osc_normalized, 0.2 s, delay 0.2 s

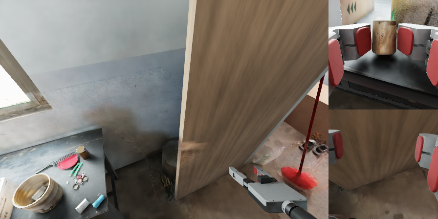R 384 -408 105, 74 0 -67, 1 -100 1, 106. L 165 602 29, 76 61 -24, 63 -78 0, 28. Base. Camera 78 2 839, 72 0 -70, 0 -100 0

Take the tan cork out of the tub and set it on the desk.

[0.000, -0.002, 0.001, 0.000, 0.000, 0.000, -1.00, -0.005, 0.009, -0.010, 0.008, 0.002, 0.004, 0.48, 0.000, 0.000, 0.000]
